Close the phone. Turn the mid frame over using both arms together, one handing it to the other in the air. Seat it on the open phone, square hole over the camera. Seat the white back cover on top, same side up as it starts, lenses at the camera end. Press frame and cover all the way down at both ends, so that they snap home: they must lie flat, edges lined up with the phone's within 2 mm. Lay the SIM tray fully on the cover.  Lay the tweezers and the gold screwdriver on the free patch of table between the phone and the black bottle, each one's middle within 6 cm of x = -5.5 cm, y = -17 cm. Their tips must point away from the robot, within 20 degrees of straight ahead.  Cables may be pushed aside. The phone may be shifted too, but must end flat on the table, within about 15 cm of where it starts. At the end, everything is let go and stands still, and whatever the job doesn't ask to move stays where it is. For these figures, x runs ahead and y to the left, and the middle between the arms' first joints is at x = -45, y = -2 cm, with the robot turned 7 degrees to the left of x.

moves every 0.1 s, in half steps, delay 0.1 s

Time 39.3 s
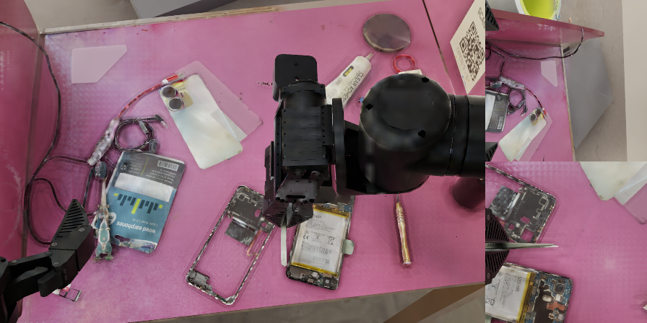C565 R520680313495600499600505498007e600596288 L448626302503558581600501496108e402630196

R575504500501498498494
R573504499
R571502499501498498494
R574502497501498496494
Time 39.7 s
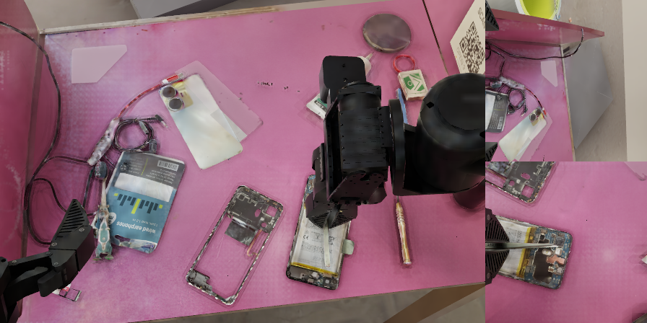C565 R533681312496600500600504499007e610594284 L448626302503558581600501496108e402630196

R574502497
R568504497
R563514498499500498494
R561524498
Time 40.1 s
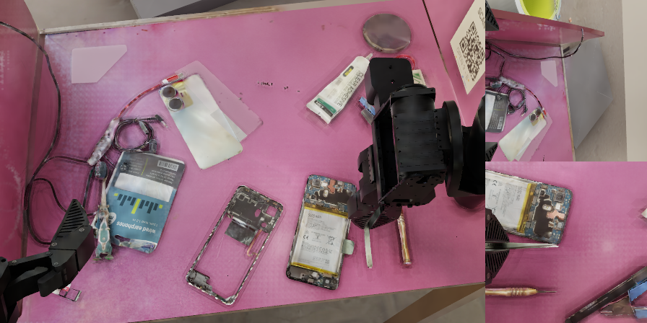C565 R547681312498600500600502499007e619592279 L448626302503558581600501496108e402630196

R539534497
R516542496
R502538494
R500530494
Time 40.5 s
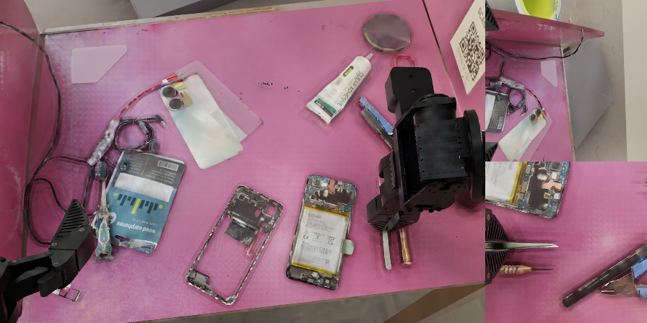C565 R553688313499600500600501499007e622593276 L448626302503558581600501496108e402630196

R499518496500498500514
R497510495500498500514
R499504498498498499512
R499504498498498499505
